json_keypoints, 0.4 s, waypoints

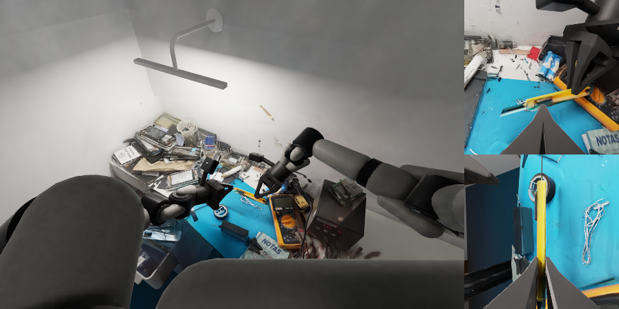R 449 -23 100, -31 61 -73, 70 -37 -61, 7. L 454 70 131, 49 -77 -42, -71 -63 32, 0. Base. Camera 65 61 680, 70 0 -71, 1 -100 0
{"right": {"points": [486.8, -95.8, 187.2, 439.6, -17.7, 108.1, 458.7, -27.7, 91.6]}, "left": {"points": [394.9, 161.9, 180.6, 446.6, 63.7, 133.8, 460.8, 76.3, 127.4]}, "base": [0.0, 0.0, 0.000]}

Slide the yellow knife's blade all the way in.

{"right": {"points": [489.1, -94.1, 187.3, 438.7, -15.3, 111.5, 452.2, -22.0, 98.2]}, "left": {"points": [394.5, 162.1, 179.8, 446.6, 63.7, 133.8, 460.8, 76.3, 127.4]}, "base": [0.0, 0.0, -0.001]}
